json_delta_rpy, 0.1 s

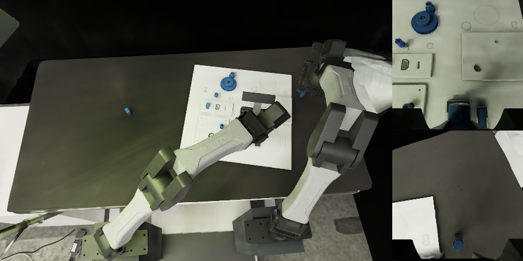R 442 -433 58, 45 -19 -87, -38 -93 0, 40. L 308 -200 56, 58 -14 -81, -23 -97 0, 30. Camera -20 -8 877, 40 -2 -92, -9 -100 -1

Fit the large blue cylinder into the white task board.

{"right": {"position": {"x": 1.2, "y": -0.4, "z": -2.3}}, "left": {"position": {"x": 1.0, "y": -0.2, "z": -0.4}, "rotation": {"roll": 0.0, "pitch": -0.2, "yaw": 0.0}, "grip": 0.00}}
